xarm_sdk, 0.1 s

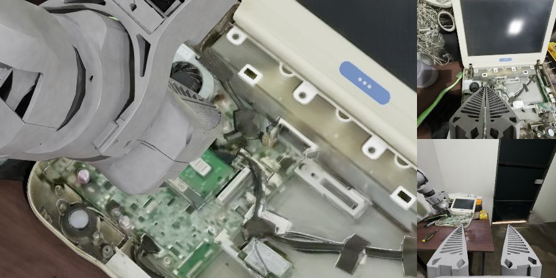R 361 -263 213, 94 0 -34, 1 -100 3, 119. L 704 62 36, 44 -8 -90, -15 -99 1, 0. Camera 447 -143 804, 30 23 -93, 60 -80 -1
right.set_servo_cartesian([360.7, -262.8, 212.8, 174.8, -70.2, 5.4])
right.set_gripper_position(840)
left.set_servo_cartesian([704.0, 61.8, 35.5, 179.3, -26.2, -8.6])
left.set_gripper_position(0)

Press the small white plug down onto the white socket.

left.set_servo_cartesian([704.1, 66.1, 32.8, 179.8, -26.0, -8.8])
